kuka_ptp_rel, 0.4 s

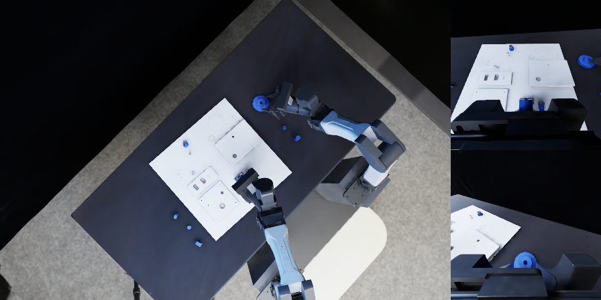R joints -5 110 52 30 -26 -13, 476 -223 45, 82 37 -43, 41 -91 -1, 50. L joints -36 94 53 -8 -21 -21, 342 59 65, 71 -7 -70, -11 -99 -1, 29. Camera 402 99 1428, 5 -6 -100, -75 -66 0

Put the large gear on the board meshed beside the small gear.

R: PTP_REL {A1 0.32, A2 1.61, A3 0.48, A4 1.24, A5 0.28, A6 0.17}
R: GRIP(49.7)
L: PTP_REL {A1 -0.21, A2 1.08, A3 0.15, A4 0.22, A5 -0.31, A6 -0.09}
L: GRIP(18.7)
